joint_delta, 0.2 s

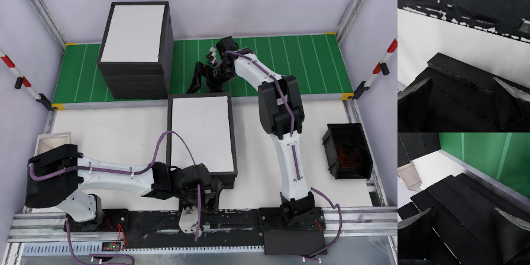R joints 20 135 110 -45 -43 29, 416 -15 85, 0 74 -68, -1 -68 -74, 81. L joints -78 90 45 -15 8 100, 85 -51 51, -4 -51 -86, 0 86 -51, 82. Camera -177 -51 953, 46 3 -89, 0 -100 -4

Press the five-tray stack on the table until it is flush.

R516484479438471520501 L523503505521433516501
